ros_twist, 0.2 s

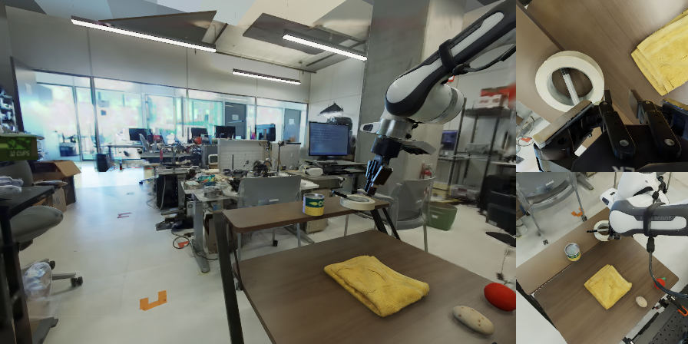R 729 -70 209, 15 15 -98, -80 59 -3, 29. Camera 267 526 368, 90 -39 -17, -39 -92 3

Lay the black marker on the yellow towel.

twist: {linear: {x: 0.069, y: -0.086, z: 0.038}, angular: {x: 0.03, y: -0.10, z: 0.36}}
gripper: {position: 0.029}
